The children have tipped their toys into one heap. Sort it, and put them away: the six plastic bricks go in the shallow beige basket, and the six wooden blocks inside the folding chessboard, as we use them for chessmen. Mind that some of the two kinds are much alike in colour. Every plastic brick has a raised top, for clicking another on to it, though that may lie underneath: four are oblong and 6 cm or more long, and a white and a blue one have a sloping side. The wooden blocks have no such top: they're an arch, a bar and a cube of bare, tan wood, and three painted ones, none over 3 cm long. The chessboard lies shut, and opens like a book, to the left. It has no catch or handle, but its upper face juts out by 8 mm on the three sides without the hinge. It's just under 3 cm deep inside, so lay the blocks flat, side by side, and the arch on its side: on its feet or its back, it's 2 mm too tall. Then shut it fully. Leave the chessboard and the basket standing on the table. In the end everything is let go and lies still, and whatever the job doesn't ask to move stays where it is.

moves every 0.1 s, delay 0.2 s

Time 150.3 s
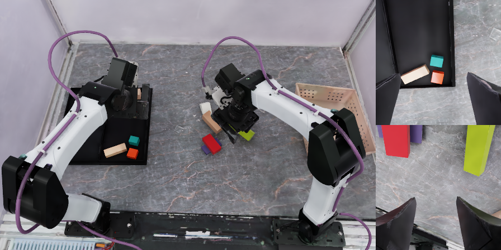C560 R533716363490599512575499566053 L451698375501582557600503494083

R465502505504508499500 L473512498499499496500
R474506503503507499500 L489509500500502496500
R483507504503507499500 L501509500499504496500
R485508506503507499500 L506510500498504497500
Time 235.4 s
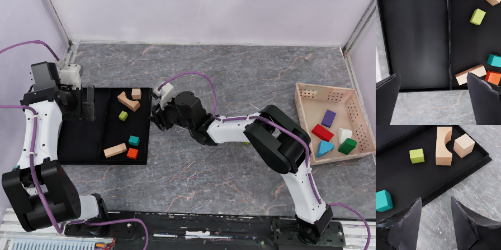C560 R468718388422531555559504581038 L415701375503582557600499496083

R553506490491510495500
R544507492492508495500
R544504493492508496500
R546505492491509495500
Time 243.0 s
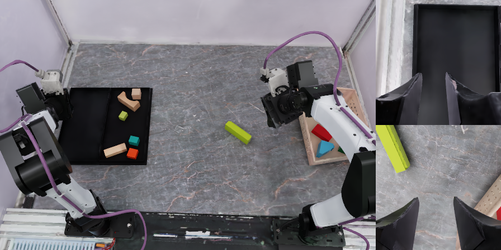C560 R562710376476587543586499551045 L393720396501558581600497501028

R462513504495489495500 L482493526519503502500
R465514503495489494500 L490486518515503502500
R467514502495489494500 L496479512512503502500
R477510500497492495500 L498482509509502502500
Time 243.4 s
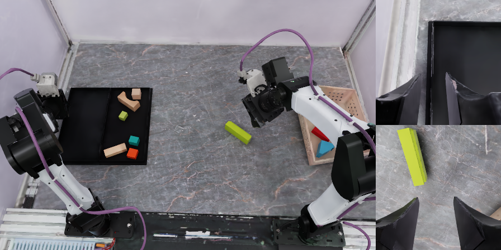C560 R550714378473590535579500562045 L387726403500547588600498501028

R485511499498493496500 L499487506507502501500
R490512499498495496500 L499490504505502500500
R491513500499495496500 L500492503504501500500
R490514500499495496500 L500495501
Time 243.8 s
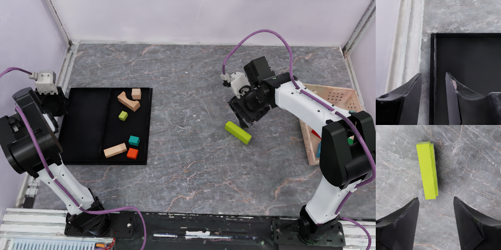C560 R543718379473592528573500568045 L386723405501541591600500499028

R491511500500495497500 L500497500
R492508502501496497500
R491507504501496498500
R491507504501496498500
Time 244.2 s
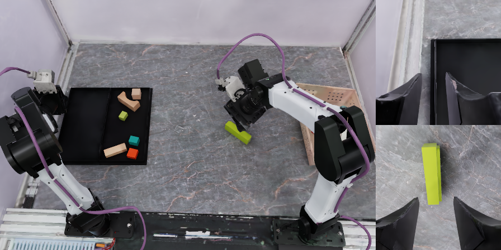C560 R541723378474593524570501572045 L386721406502538592600499498028

R490507504501496498500
R492505503502497499500
R493502503502498499500
R495500503
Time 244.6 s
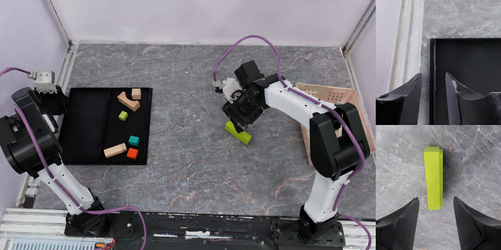C560 R539725378474594522568501573045 L386721406502538592600499498028

R496500502
R496500502
R496500502
R496500502
R498500502
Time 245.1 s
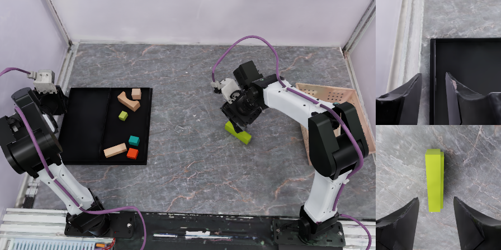C560 R538725378474594522567501574045 L386721406502538592600499498028

R500500502
hold
hold
hold
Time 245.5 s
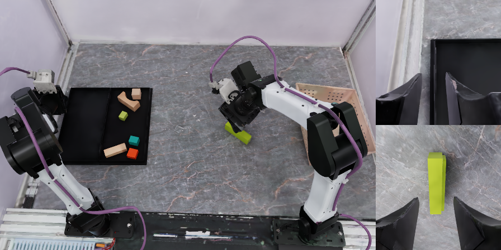C560 R537725379474594523566500575045 L386721406502538593600499498028

hold
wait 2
R500509500 L500511500500500500494
R499516500501500499500 L499519501500500500494
R499521500 L499525501500500500495
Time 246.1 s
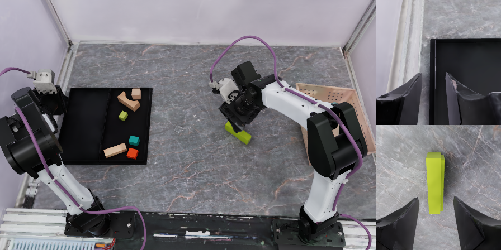C560 R538725379474594524567499575045 L386721406502538592600499498027

R500523497 L498525503
R502524493 L498523503
R503522492 L497517504
R503520492 L497513505502500502500
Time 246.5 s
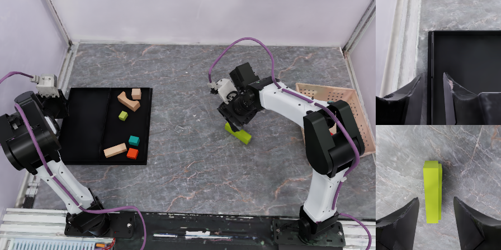C560 R536729381474593526566498575045 L387727405502540592600498498022

R503519491 L497514504
R503518491 L498515503
R504519490 L498515503
R504518490 L498515502
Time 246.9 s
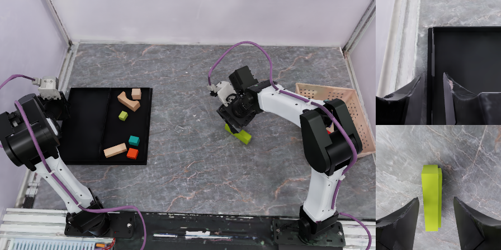C560 R536732381474593526566498575045 L386729405502539592600498498022

R504515490 L498511503
R504512490 L498508503
R504510490 L498507502
R504510489 L498507502
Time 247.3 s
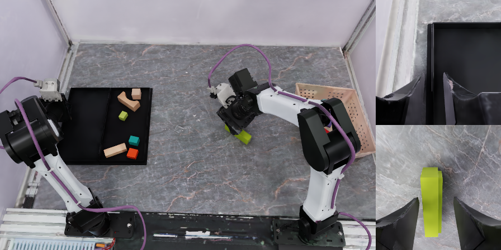C560 R536734381474593526567498575045 L386732405502539592600498498022

R504510489498500498500 L499507502
R504509490 L499507502
R502505494 L499507501
L499503501
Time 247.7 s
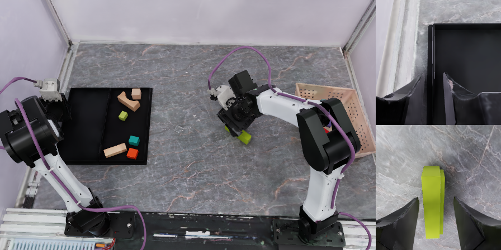C560 R537736380475593525566498575045 L386732406502539592600499498022

R500498501
R500498501
hold
hold
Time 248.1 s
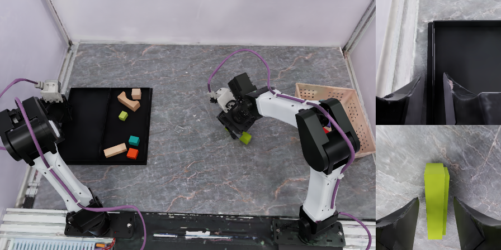C560 R537737379475594525566498575045 L386734406502539592600499498022

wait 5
R500499500500500500495 L500500500500500500495
R500499500500500500495 L500500500500500500495
R500499500500500500495 L500500500500500500495
R500499500500500500495 L500500500500500500495
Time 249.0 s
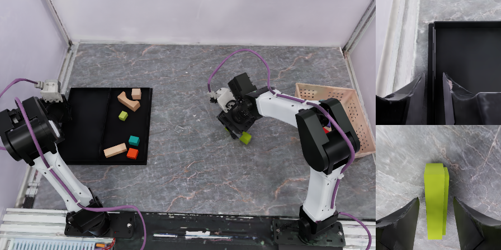C560 R537737379475594525566498575043 L386733406502538592600499499019

R500499500500500500495 L500500500500500500495
R500499500500500500495 L500500500500500500495
R500499500500500500495 L500500500500500500495
R500499500500500500495 L500500500500500500495
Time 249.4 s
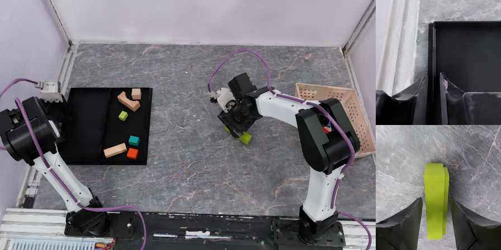C560 R537737379475594525566498575036 L386733406502538592600499499013

R500499500500500500495 L500500500500500500495
R500499500500500500495 L500500500500500500495
R500499500500500500495
R500499500500500500495
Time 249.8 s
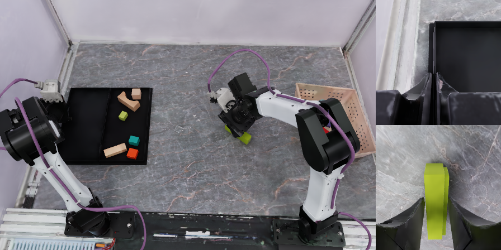C560 R537737379475594525566498575030 L386733406501538592600499499004

R500499500500500500495
R500499500500500500495
R500499500500500500495 L502501500500501500508
R500499500500500500495
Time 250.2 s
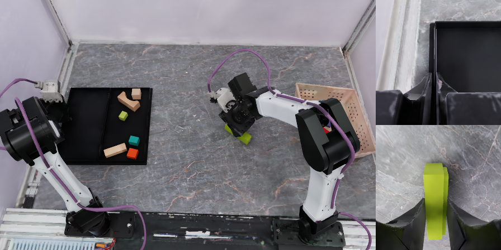C560 R537737379475594525566498575023 L386733406501539592600499499003

R500499500500500500495
R500499500500500500508
hold
hold
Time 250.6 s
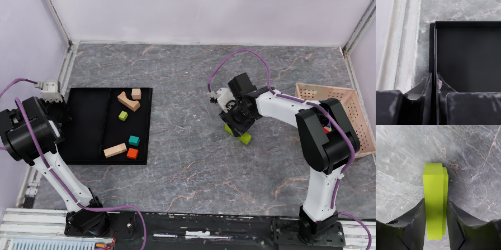C560 R537737379475594525566498575023 L386733406501539592600500499003

hold
R501487500500502500500 L502496500500501502500
R502474500500504500500 L502493501500501505500
R509462503500509501500 L502489501500500508500
R514452510502514502500 L502485500500500511500
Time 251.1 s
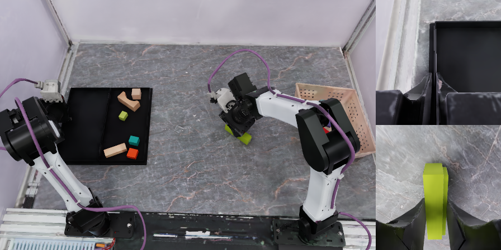C560 R538736377477595523566498575023 L386733406501538592600500499003

R516456512502516502500 L500483499500499512500
R526463512501518501500 L500480500500499513500
R534470512499520500500 L500479501500499513500
R536474511499519500500 L500479501500499513500
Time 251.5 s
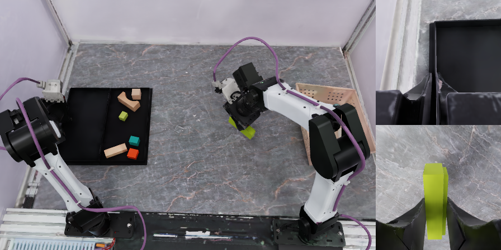C560 R540724379477593527573498568023 L386732405499539592600506499003

R539473514500520500500 L501478501500499513500
R540472516501520500500 L501478501500499513500
R539474516501519500500 L501478501501499513500
R541477516501519500500 L502479501501499513500
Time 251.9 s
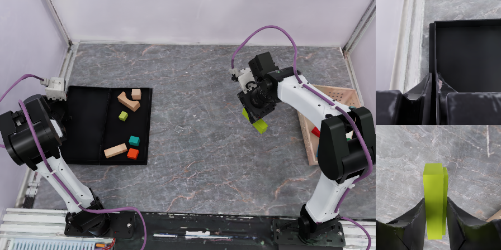C560 R551717382483594529584498554023 L386729405495539592599515499003

R543480516501519501500 L502478501501499513500
R542482515501518501500 L503478501501499513500
R543483517502519501500 L503478501501499513500
R544485518502519500500 L504478501501499513500
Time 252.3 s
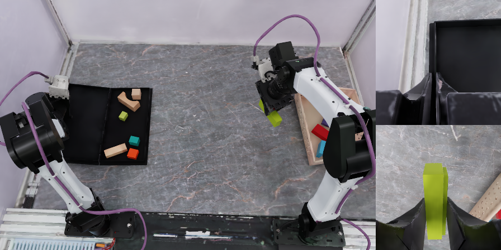C560 R563712385489594531592499538023 L387726405492538592597524499003

R542488518502518500500 L504478501501499512500
R544494518501519500500 L505478501500499513500
R545500519500519500500 L506478501500499513500
R544505518499518500500 L506479501500500512500
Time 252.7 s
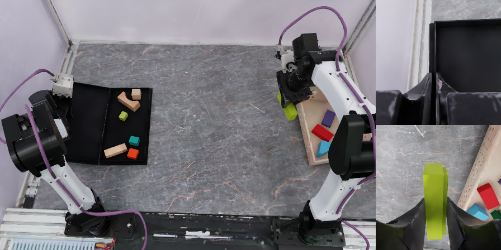C560 R577707389494594534598498521023 L388722405488537592594533499003

R545513519499519500500 L506479501501500512500
R545518519499519500500 L507479501501500512500
R542519519499518500500 L507479501501500512500
R541524522501519500500 L508479501501499513500
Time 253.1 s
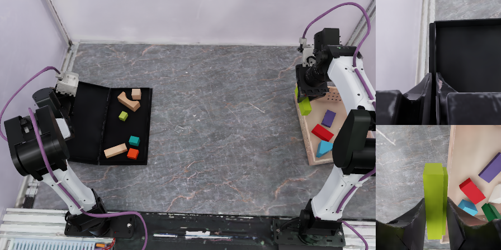C560 R590706392500594535600499503023 L389719405485536592591542498003

R539529524502519499500 L509479501501500513500
R536532523503519499500 L509480501501500512500
R530540521502520499500 L509480501501500512500
R525547518502520499500 L510480501501500512500
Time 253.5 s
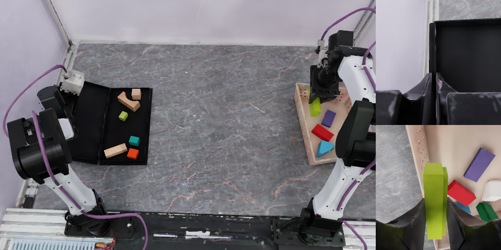C560 R601712394506595532599499486023 L391716405481535592586551498003

R520551514501520500500 L510480501501500512500
R515558510501516500500 L511480501501500513500
R512559509501513500500 L512479501502500514500
R510548508502510499500 L511482501502500512500
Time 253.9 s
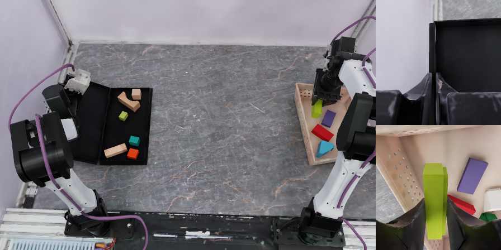C560 R607722397511594531596498471023 L393713405478533592581559498004

R508533508502507499500 L512481501502500512500
R508519509503505499500 L513481501502500513500
R508513508502504499500 L515479500502500515500
R507513505501503499500 L517478500502500516500
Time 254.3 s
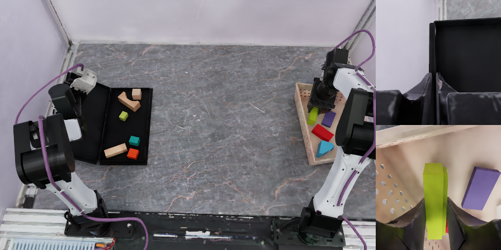C560 R608732398513595530593499464023 L395711406475531592574567498004

R507514502 L517479500501500516500
R507514502 L517480500501500515500
R506513501 L517481499501500515500
R504511499 L517482499502499515500
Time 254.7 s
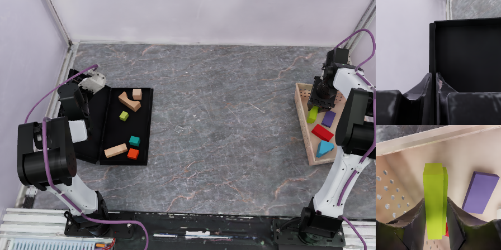C560 R608732399514594532593499463023 L399707406472527592564576498004

R502506498 L518483499502499515500
L519484499502499515500
L519485499501499515500
L519487499501499515500
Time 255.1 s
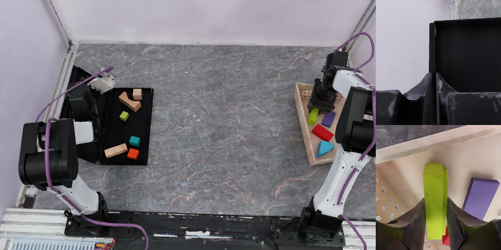C560 R610736399515594531592498461023 L404704406468522592553585498004

L518489499501499515500
L518490499501499515500
L517492499501499515500
L518493499501499514500
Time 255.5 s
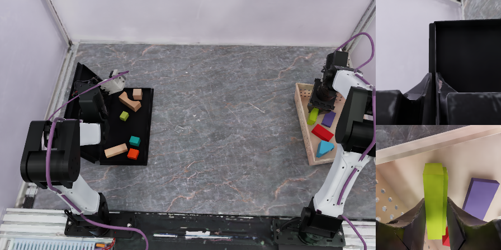C560 R610736399515594531592498461023 L409701406466517593540592498003

L521494499501499517500
L524495499500499519500
L527496499500499522500
L528497499499499522500
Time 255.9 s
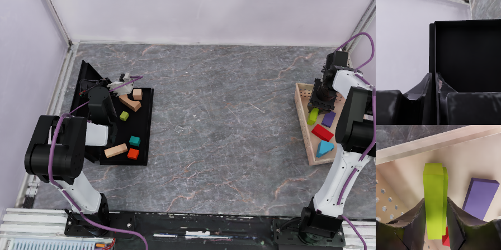C560 R610736399515594531592498461023 L414699406464511593526597499003

L528500498499498523500
L528502498499498523500
L528503498499498518500
L527504498498498513500
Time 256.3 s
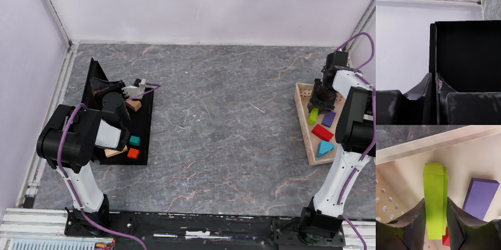C560 R610736399515594531592498461023 L424698406464500593501600501003

L523506498497497507500
L520506499498497502500
L516506499499496499500
L510505499499496498508
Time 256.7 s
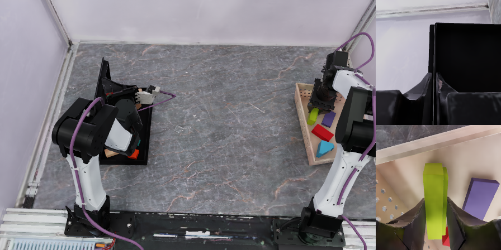C560 R610736399515594531592498461023 L432698406466496594489599500004

L508505499500496497500
L507505499500496496500
L508506500500496496500
L509506500500497496500
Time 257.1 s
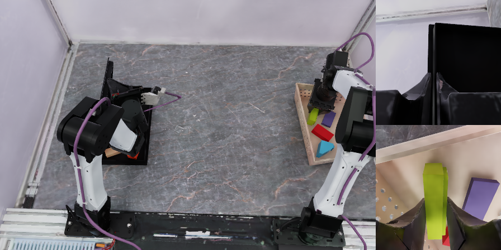C560 R610736399515594531592498461023 L435699406466496594488599499005

L509506500500497496500
L508506500500497495508
L506505500500497496500
L504504500500497496500
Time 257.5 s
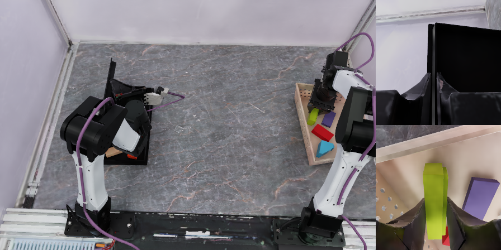C560 R610736399515594530592498461023 L438700406466497594488599499005

L502504500500497496500
L501503500500497496500
L501503500500497496500
L501503500500497496500
L500503500500497496500
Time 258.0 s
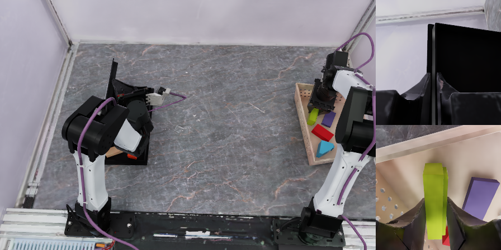C560 R610736399515594530592498461023 L439700406466497594488599499006

L500503499500498497500
L499503499
L499503499
L499503499
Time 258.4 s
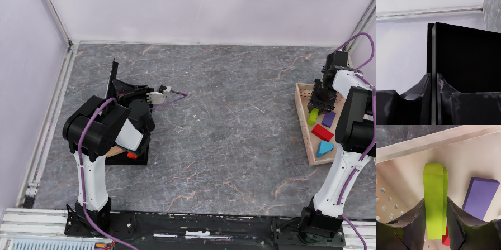C560 R610736399515594530592498461023 L439700406464497593491600499006

L499503499
L499503499
L499503499
L499503500
L499503499
L499503499
L499502500
L499502500
L499502500
R500500500500500500514 L499501500499500500540
R500500500500500500513 L500499500499500500540
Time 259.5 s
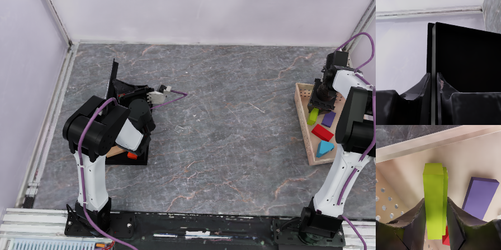C560 R610736399515594531592498461023 L439700406463497593492600500006

R500490500500500500510 L506492501500501493540
R500481500 L513482501502502486512
R500467500 L516481501503501483507
R500456503 L515479503505498482500
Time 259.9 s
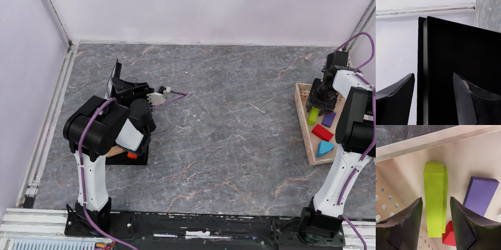C560 R609735399515594530592498461036 L439704405462503593495600495051

R501446506 L510486504505495483500
R501443506 L507494504502494486500
R500457502 L504491502503495490500
R499475500 L504493502503494489500
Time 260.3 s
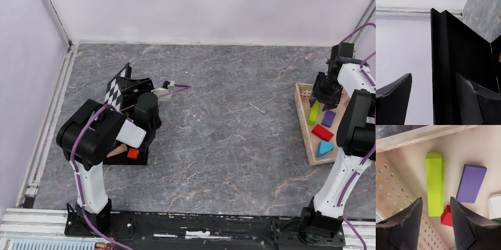C560 R610722399515594531592498461036 L444704406461510592514599495054

R499491497 L505496502503493488500
R499498499 L507499503502492487500
R500497503 L508502503502492486500
R500497505 L509508503500492486500
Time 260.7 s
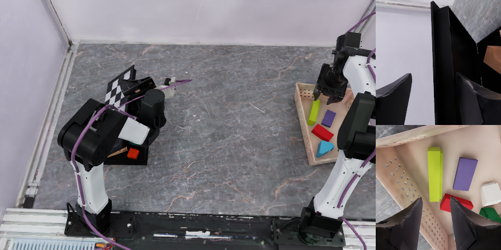C560 R610716398515594531592498461036 L446706406458514589523597495054

R500497506 L510512503500492486500
R501497506 L512514504499491486500
R500499505 L512515504499491486500
R500501503 L514518504498489487500
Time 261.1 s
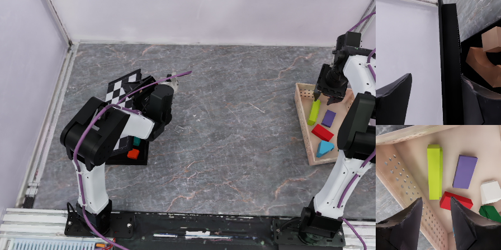C560 R609716398515594530592498461036 L448711406453523585536593495054

R500503501 L516522503497488488500
R500504501 L518520502499491492500
R500505500 L517515501500494495500
R499505500 L514506499502496498500
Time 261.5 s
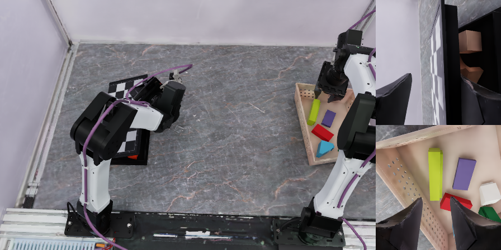C560 R610714399515594532592498461036 L453720407449533579548587495055

R500505500 L514498502503497500500
R500504500 L515488505504498501500
R500503500 L516482506504499501500
L521478506504500499500
